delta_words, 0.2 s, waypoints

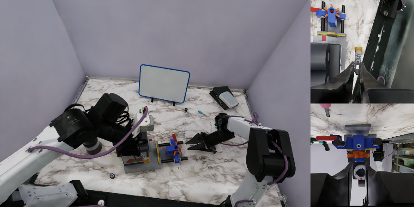R 193 724 329, -71 69 -11, 14 0 -99, 23. L -40 532 222, 76 65 -2, 19 -24 -95, 10. Camera 810, 2 78 63, 100 -3 0

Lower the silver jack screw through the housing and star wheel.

R right 0 tipaway 0 open 1 L right 19 up 22 away 15 tipnear 5 ccw 8 tipright 13 close 10
